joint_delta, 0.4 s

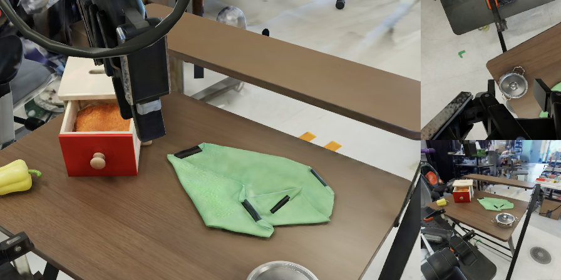R joints -9 -23 4 -145 -13 123 18, 413 -75 337, 0 -20 -98, 27 94 -19, 49. Camera 210 -402 594, 52 61 -59, 76 -65 0

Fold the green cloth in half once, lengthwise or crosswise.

R492617520554521554613501
